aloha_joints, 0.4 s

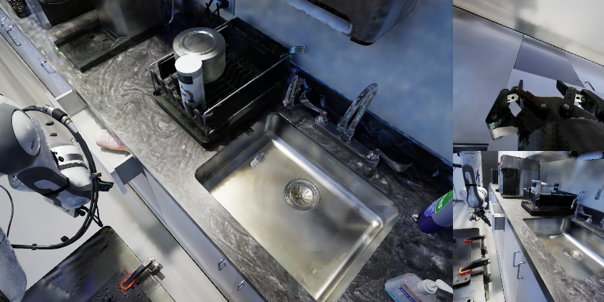R joints 62 43 -1 -120 -96 158 138, 287 472 -159, 49 9 -87, -26 97 -4, 83. Camera 227 -191 798, 40 36 -84, 68 -74 1
[1.088, 0.753, -0.026, -2.093, -1.679, 2.760, 2.405, 0.99]

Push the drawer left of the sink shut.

[0.977, 0.847, -0.056, -1.942, -1.672, 2.853, 2.227, 1.00]
